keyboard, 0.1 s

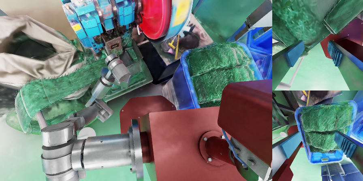R 509 454 366, 2 100 -1, 99 -2 10, 74. L -74 746 217, -1 100 -5, 96 -1 -29, 53. Camera 804, 5 97 25, 100 -5 0

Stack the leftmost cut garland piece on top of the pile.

L> a22 f1 w1 q8 x1
